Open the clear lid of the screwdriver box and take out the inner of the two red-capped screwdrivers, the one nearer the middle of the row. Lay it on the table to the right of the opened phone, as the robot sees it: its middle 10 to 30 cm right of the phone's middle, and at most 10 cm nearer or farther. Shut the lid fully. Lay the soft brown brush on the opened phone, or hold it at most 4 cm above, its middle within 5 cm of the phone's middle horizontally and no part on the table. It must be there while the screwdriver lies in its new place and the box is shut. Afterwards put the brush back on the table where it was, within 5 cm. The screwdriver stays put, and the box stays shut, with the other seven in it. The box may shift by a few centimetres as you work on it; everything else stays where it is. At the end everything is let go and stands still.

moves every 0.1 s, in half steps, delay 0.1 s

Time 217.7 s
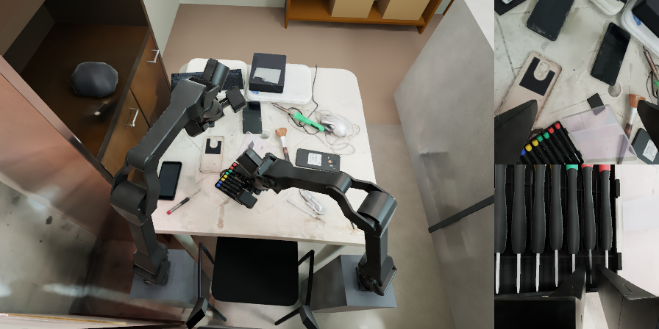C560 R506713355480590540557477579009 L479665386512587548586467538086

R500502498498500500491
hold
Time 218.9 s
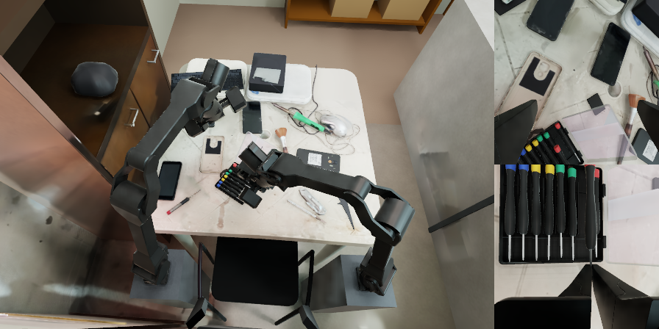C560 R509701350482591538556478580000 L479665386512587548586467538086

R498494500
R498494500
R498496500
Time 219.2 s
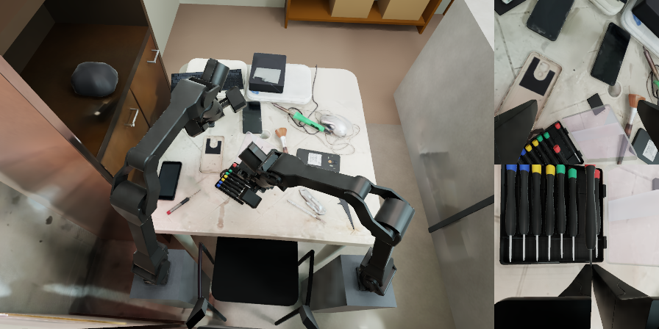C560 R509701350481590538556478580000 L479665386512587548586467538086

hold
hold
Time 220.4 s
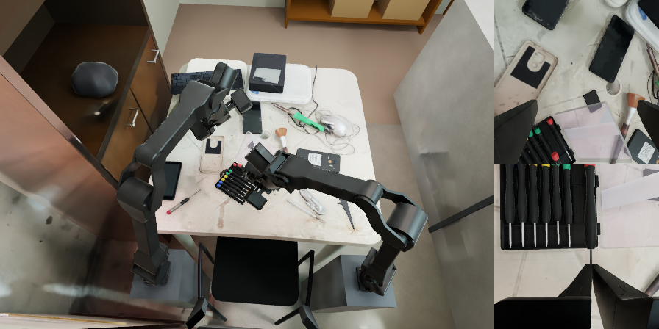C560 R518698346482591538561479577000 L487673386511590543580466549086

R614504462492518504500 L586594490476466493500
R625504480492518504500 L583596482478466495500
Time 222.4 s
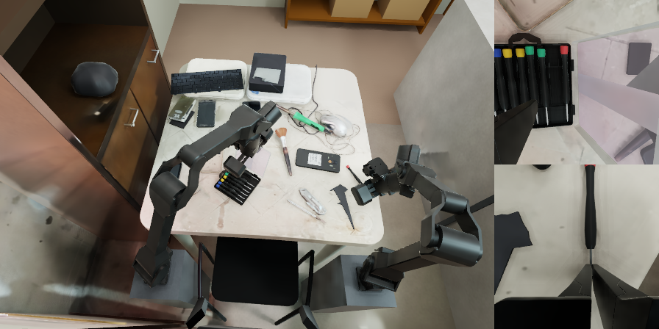C560 R601713348483593532590501544000 L500692366496598519559487580086

R500504498 L479492475
L483494477496500502500
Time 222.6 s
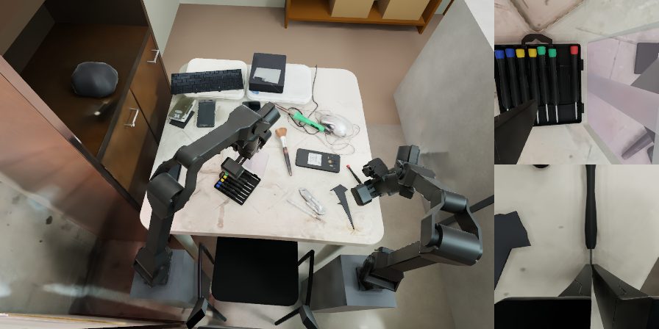C560 R602714348483593533590501544000 L498692364495598517559489580086

L485496477
L491498486
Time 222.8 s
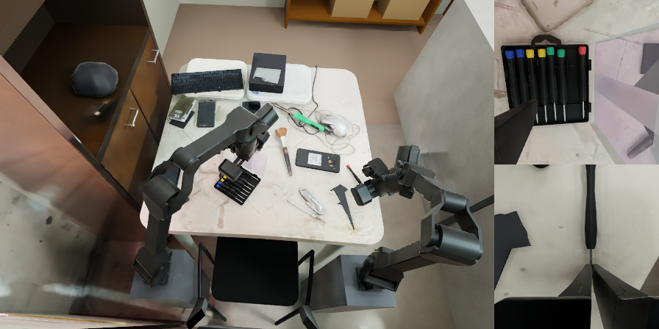C560 R602714348483593533590501544000 L496691361494599516559491580086

L496500494
hold
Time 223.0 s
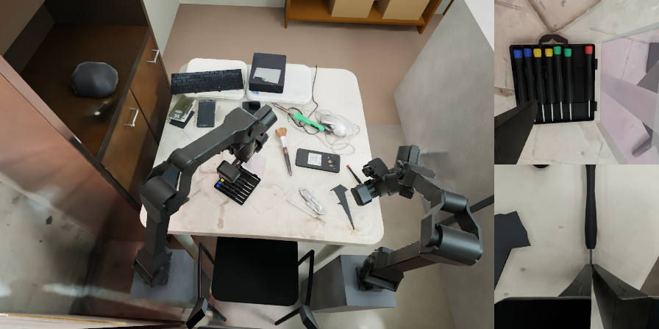C560 R602714348483593533590501544000 L496691361494599516559491580086

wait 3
L492500492498498502500
L483500487498496504500
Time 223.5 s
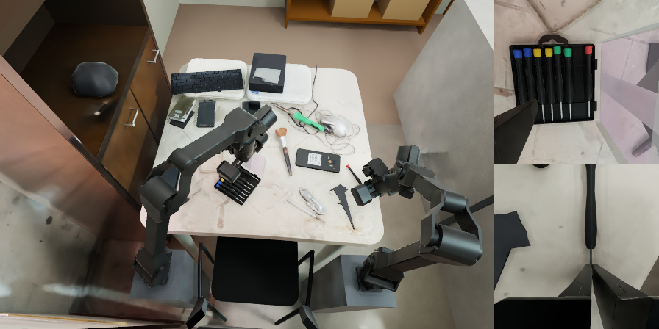C560 R602714349483593533590501544000 L496691360494599516559491580086

L477498477496494504500
R498504498 L475498471494496504500
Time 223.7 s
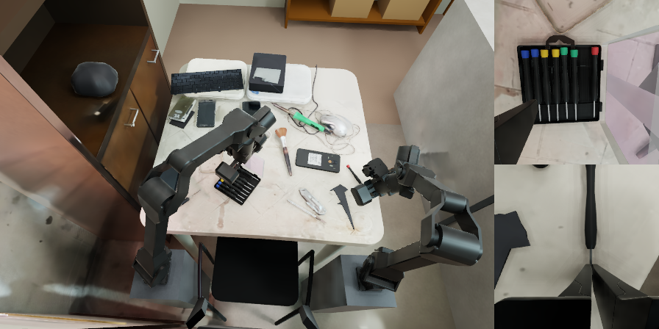C560 R602714349483593533590501544000 L493690358492599515557493582086

L474498467492498504500
L474502465492500504500
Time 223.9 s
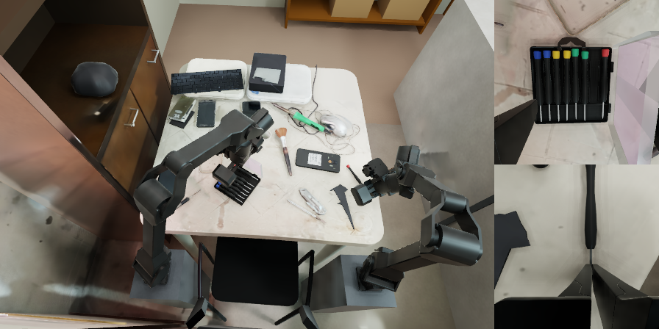C560 R602714349483593533590501544000 L491690355490599512557496582086

L474508461492500506500
L472512459492500506500
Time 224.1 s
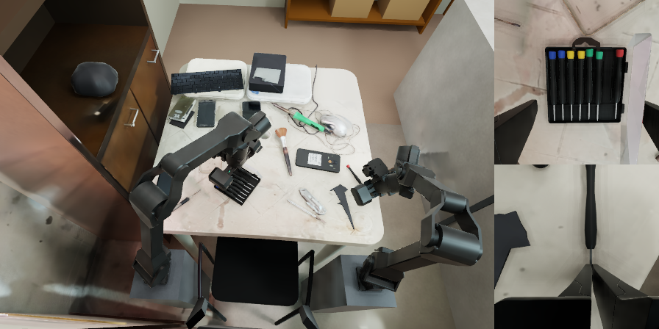C560 R602714349483593533590501544000 L488690351488599509557499582086

L474520461490500506500
L472526463490500506500
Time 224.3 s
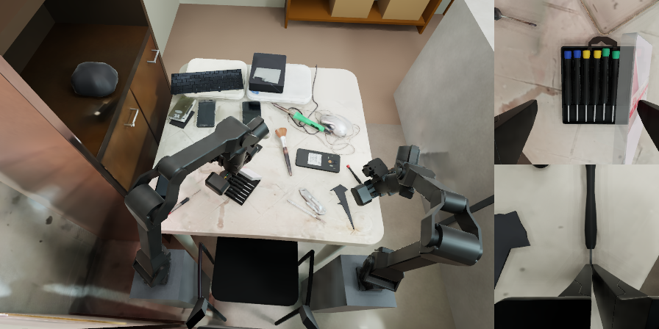C560 R602714349483593533590501544000 L486692348487599507557502582086

L476534467490500506500
L481540471490500506500
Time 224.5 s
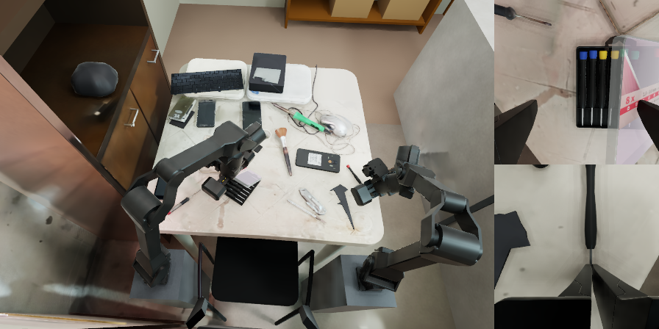C560 R602714349483593533590501544000 L483695343484599503557507582086

L485540479492498506500
L487538483494498504500
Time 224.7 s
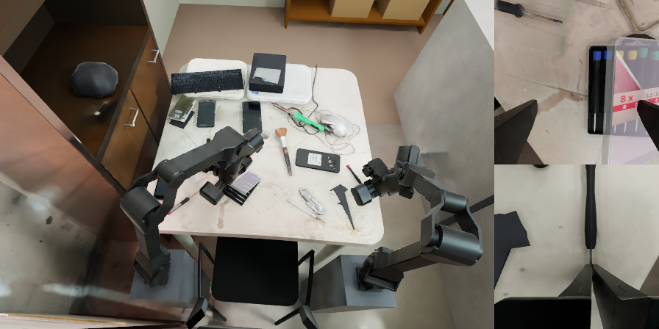C560 R602714349483593533590501544000 L481699341482598500557511582086

L491536488
L494534490
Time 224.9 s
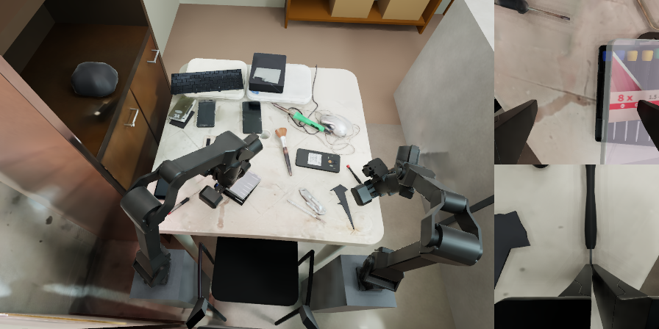C560 R602714349483593533590501544000 L480703339481598499556512582086

L498530494
L498526498
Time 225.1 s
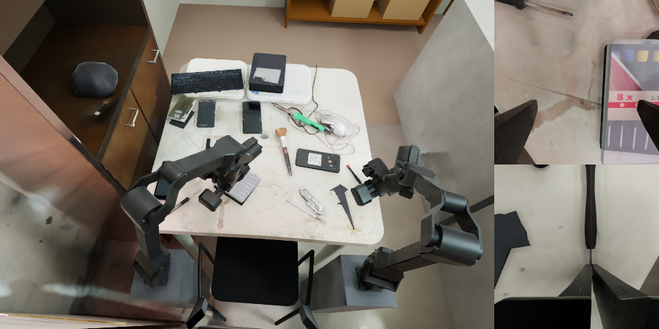C560 R602714349483593533590501544000 L480706339481598499556512582086

L498520498
L500516500
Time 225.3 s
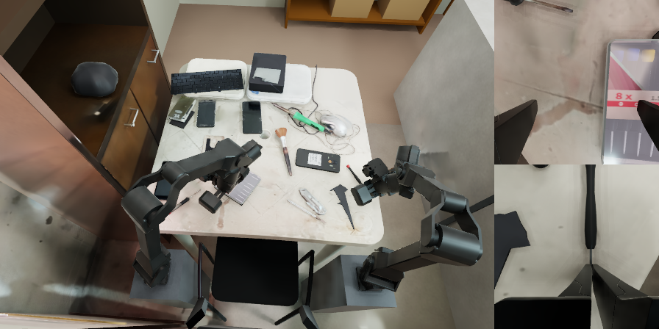C560 R602714349483593533590501544000 L479707339481598499556512582086

L500510498
L500504500
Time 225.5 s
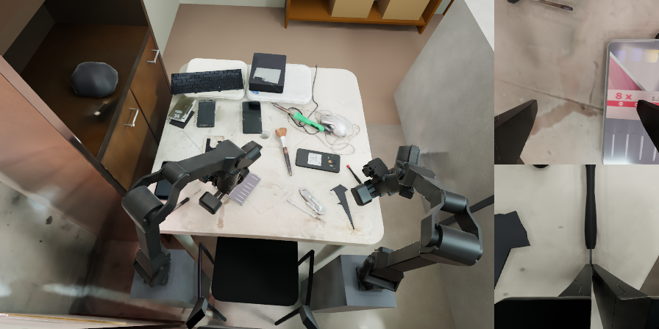C560 R602714349483593533590501544000 L479708339481598499556512582086

hold
hold
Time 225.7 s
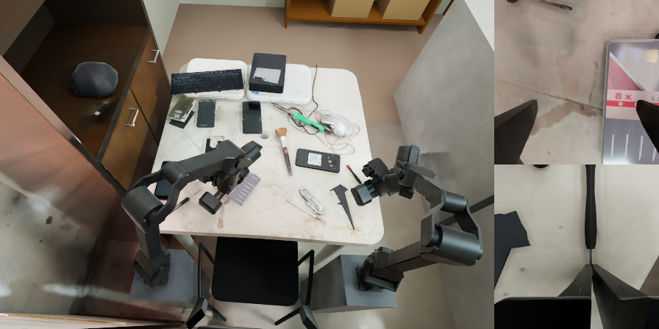C560 R602714349483593533590501544000 L479708339481598499556511582086

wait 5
L495504488
L493506478
L486506463
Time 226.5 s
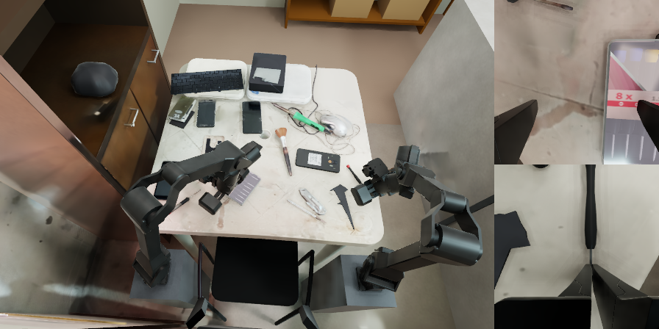C560 R602714349483593533590501544000 L479708338482598501556509582086

L484504455
L484504455
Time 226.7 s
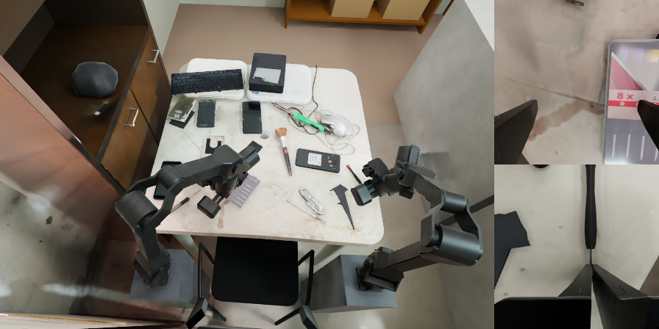C560 R602714349483593533590501544000 L478708334482598501556510582086

L486504463
L489504477
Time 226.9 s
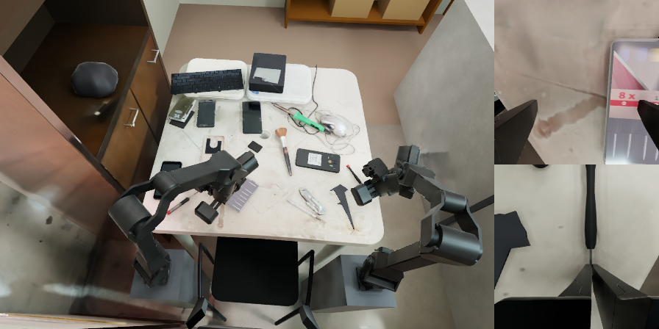C560 R602714349483593533590501544000 L477708330482598501556510582086

L496502492
L498504496
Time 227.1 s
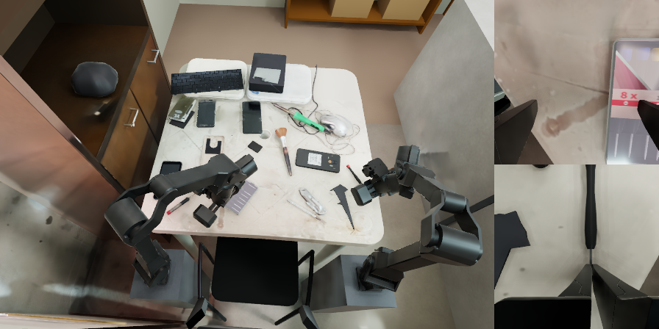C560 R602714349483593533590501544000 L476708329482598501556510582086

L498502498
L498502496
L498502498
hold
L498502498
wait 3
R500502498498500500540 L498506498
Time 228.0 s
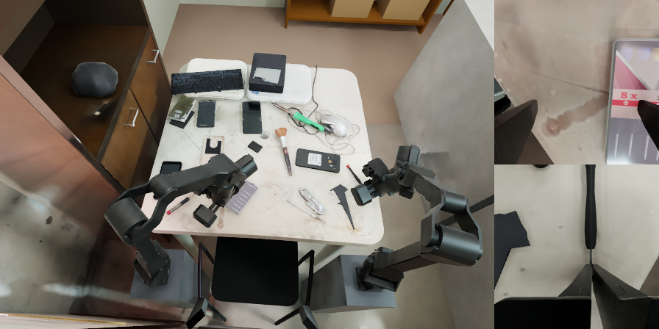C560 R602714349483593533590501544000 L476708329482598501556510582086

R500500500500500500540 L498510498
R502488502500500500536 L498506498
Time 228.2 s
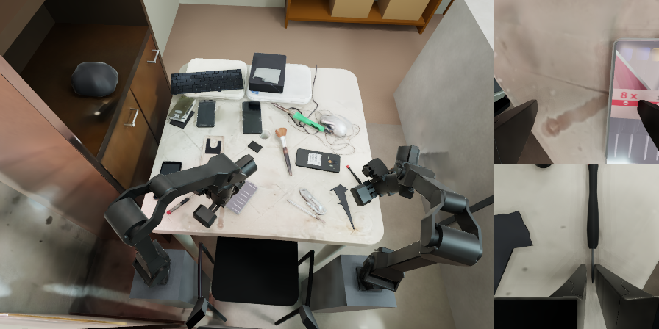C560 R600714348481593532589503545018 L476709329482598501556509583086

R500500500500500500516 L500500500500500500500
R500500500
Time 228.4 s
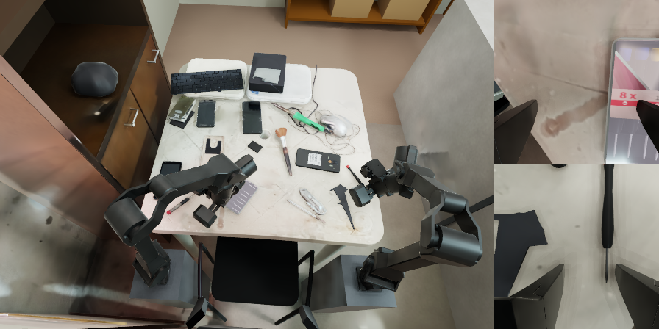C560 R601713348483593531590502544044 L476709329482598501556509583086

R488498499
R494496502
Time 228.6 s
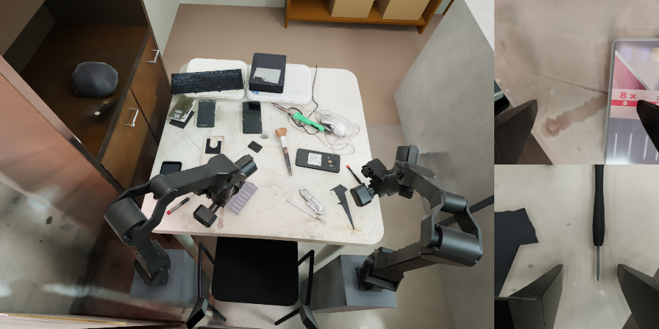C560 R599713347481594530589504545045 L476709329482598501556509583086

hold
hold
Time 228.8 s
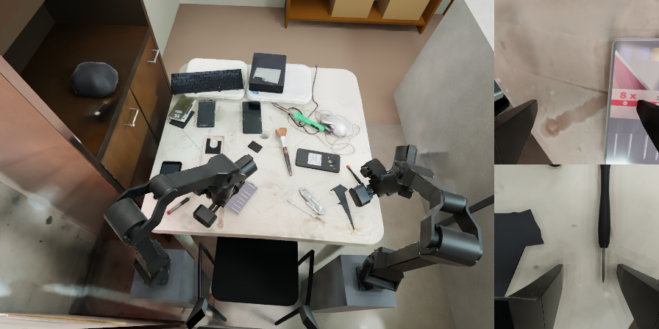C560 R599713347481593530589504545045 L476709329482598501556509583086

R502484504 L498506500
R502470506 L498508498
R496438510 L498508498
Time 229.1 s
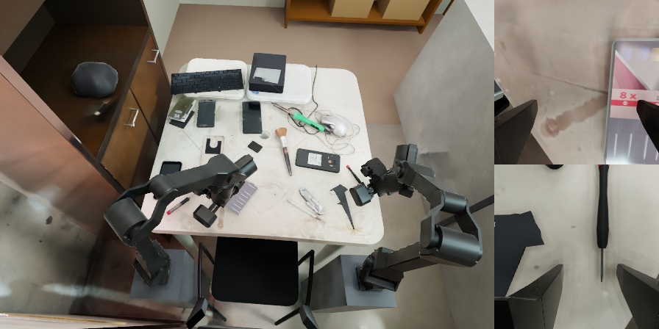C560 R599712347481593530589504545045 L476709329482598501556509583086

R493410512 L498506496
R471404521498504500500 L500490498
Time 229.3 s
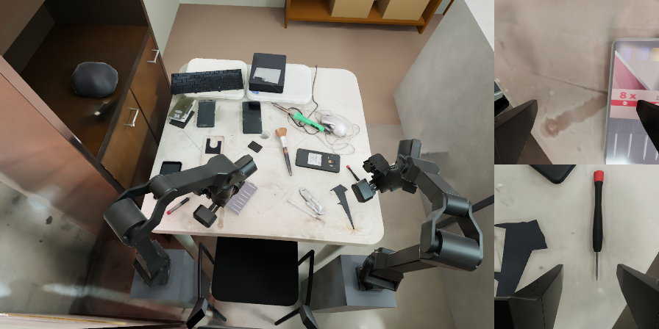C560 R599702349481593530589504545045 L476709329482598502556509583086

R451418526494508498500 L502478500
R422452540494512496500 L506442508
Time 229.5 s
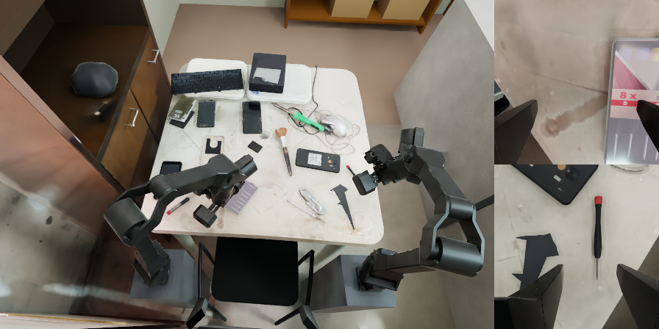C560 R594694351482594529590504543045 L476708329481598500556511582086

R404478551494516496500 L507408516
R389494557492518496500 L499392524
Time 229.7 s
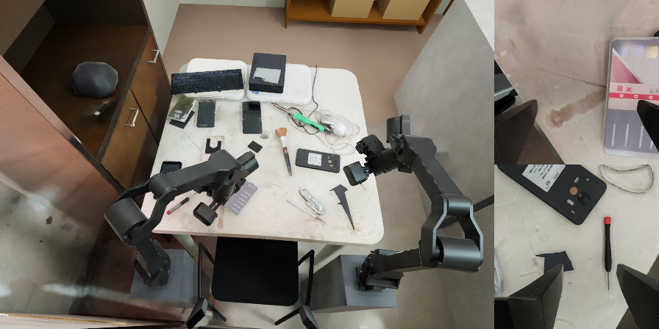C560 R584692356485595527592503539045 L477699330481598499556511582086

R385492562494518496500 L487394523
R385494562494518496500 L485424521
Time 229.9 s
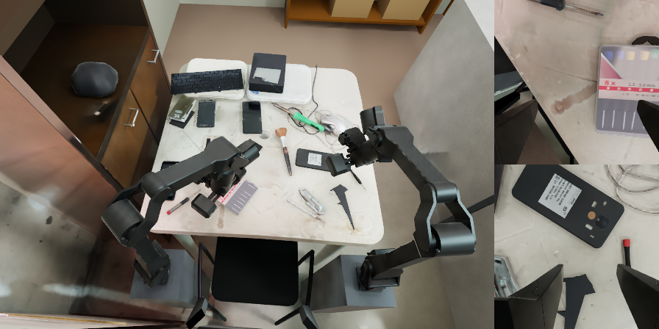C560 R576691361488596526594503534045 L477692332481598499556511582086

R385496562492518496500 L491450514
R385496564492518496500 L494480508
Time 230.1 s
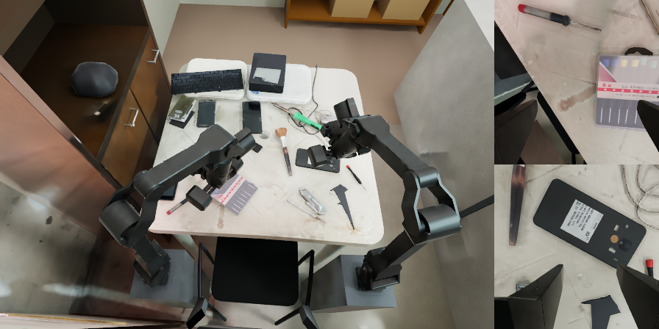C560 R561691369491597524596502527045 L475684334481598499556512582086

R385494564494518496500 L498490504
R394504551494516496500 L500496502
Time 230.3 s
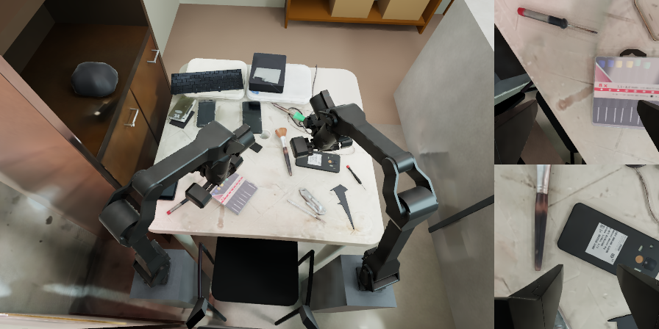C560 R549691375494597522598501521045 L475683334482598499556511582086

R404514543494514498500
R437524525496510498500
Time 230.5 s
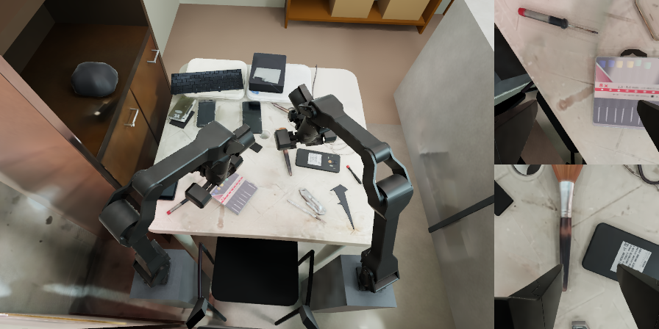C560 R540693379497598520599500516045 L475683334482598499556511582086

R469524512 L502496502
R490516502
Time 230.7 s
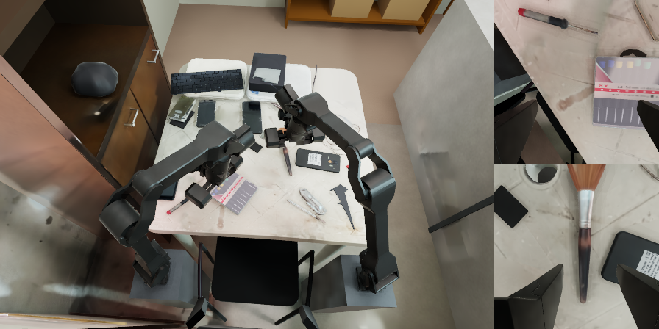C560 R536695380498598519599499514045 L475683334482598499556511582086

R498504502
hold
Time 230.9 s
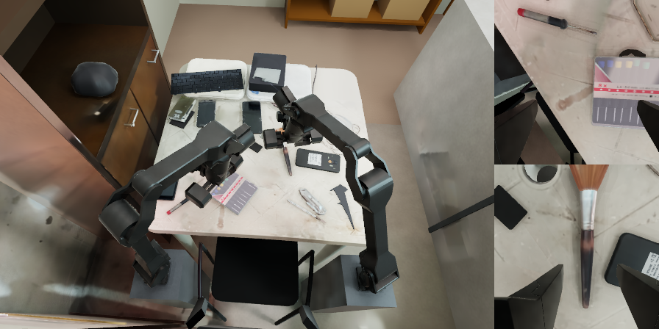C560 R536696380498598519599499514045 L475683334482598499556511582086

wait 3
R498510506
R498524508
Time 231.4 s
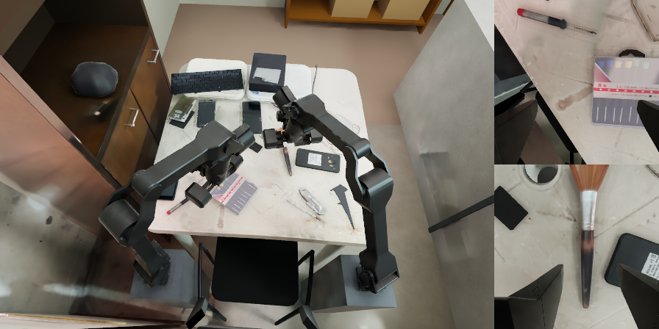C560 R535696381498598519599499514045 L475683334482598500556511582086

R501552516500502500500
R501576522
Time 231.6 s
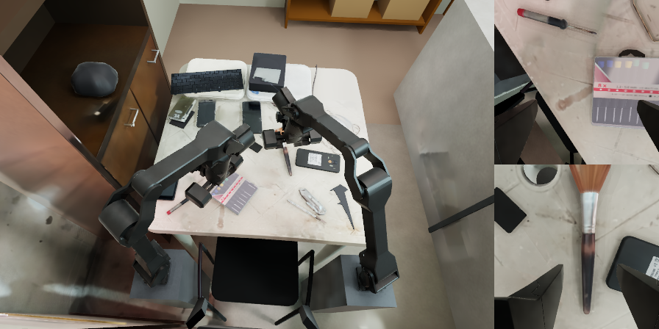C560 R535701382498598520599499514045 L475683334482598500556511582086

R499570518
R499556512
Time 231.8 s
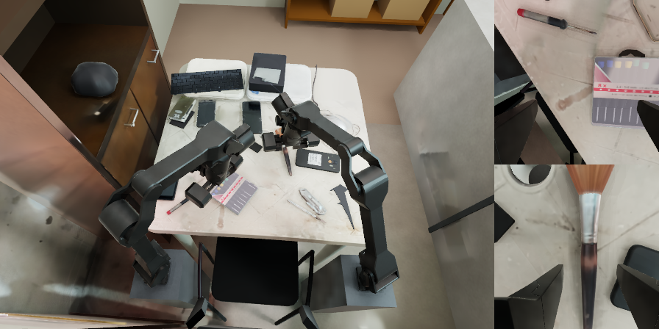C560 R536709384498598519599499513045 L475683334482598500556511582086

R498536508
R498526506
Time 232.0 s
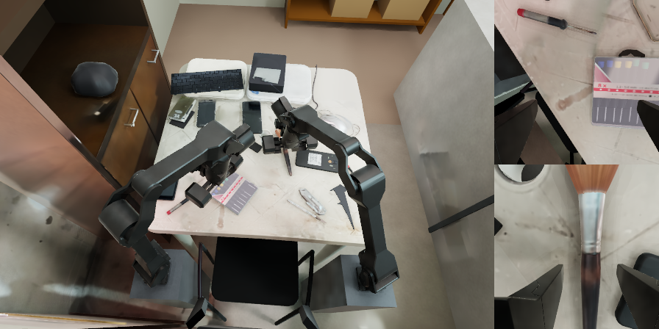C560 R535713385498598519599499513045 L475683334482598500556511582086

R500512502
R500504500
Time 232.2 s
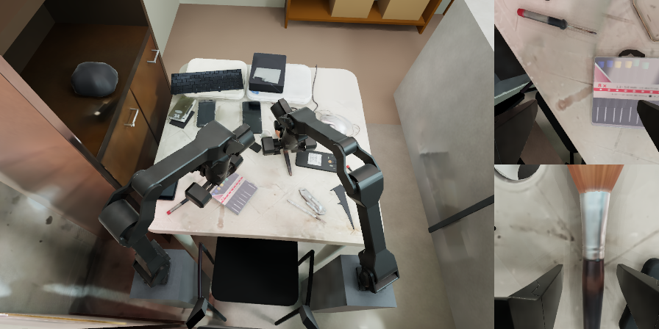C560 R535714385498598519599499513045 L475683334482598500556511582086

R500504498
hold
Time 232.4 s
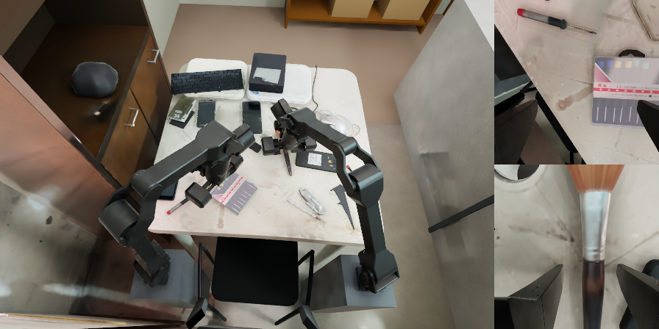C560 R535714385498598519599499513045 L475683334482598500556511582086

R502502498498500500462
R500502500498500500462
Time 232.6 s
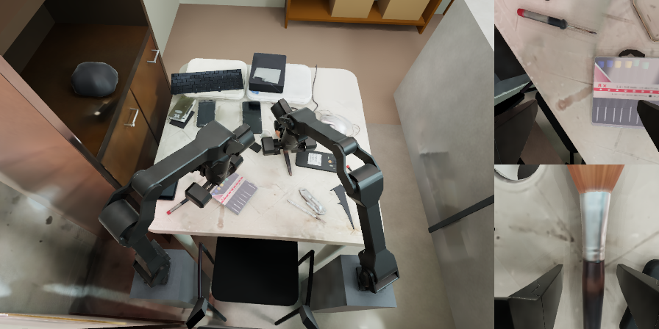C560 R535714385498598519599500513030 L475683334482598500556511582086

R500500500500500498477
R500500500500500500493
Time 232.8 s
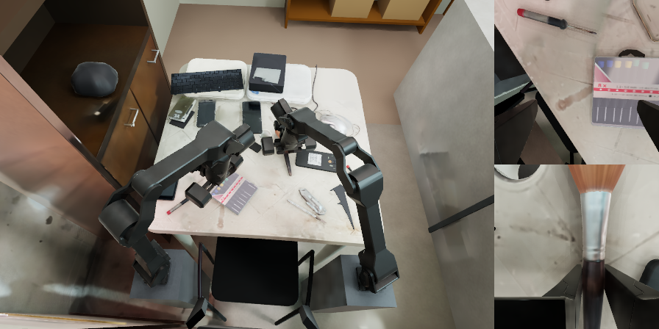C560 R535714385498598519599500513014 L475683334482598500556511582086

R500500500500500500494
R502500500500502500494
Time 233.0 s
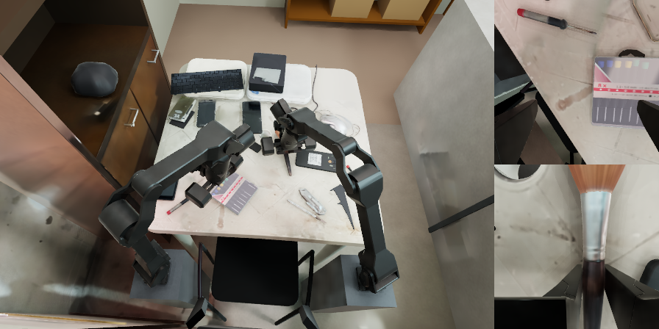C560 R535714385498598519599500513014 L475683334482598500556511582086

R500488500
R502478500
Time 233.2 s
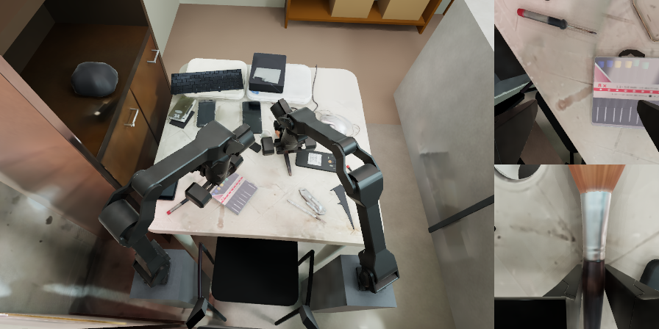C560 R535714385498598519599499513014 L475683334482598500556511582086

R516456497
R528434497
